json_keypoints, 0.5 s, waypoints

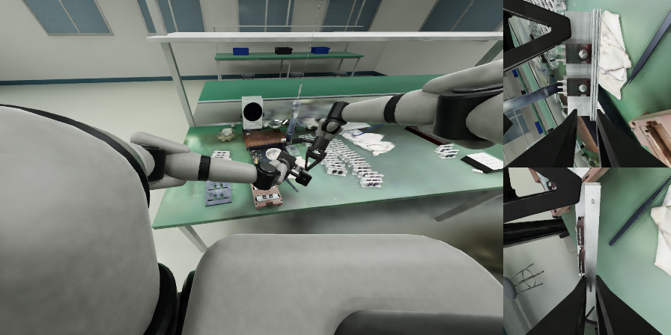R 481 -181 133, -42 35 -84, 78 -33 -53, 8. L 494 -98 138, 67 -46 -59, -42 42 -80, 18. Base. Camera 62 59 567, 70 0 -72, 0 -100 0
{"right": {"points": [531.2, -222.7, 233.6, 469.7, -176.6, 140.4, 492.0, -186.0, 125.4]}, "left": {"points": [414.1, -43.6, 208.8, 486.3, -90.1, 122.9, 502.3, -106.2, 153.5]}, "base": [0.0, 0.0, 0.000]}

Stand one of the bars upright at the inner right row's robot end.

{"right": {"points": [530.2, -223.0, 231.5, 471.7, -178.3, 136.2, 487.3, -185.0, 125.6]}, "left": {"points": [401.1, -39.6, 222.2, 472.9, -87.5, 136.6, 489.3, -104.0, 168.7]}}
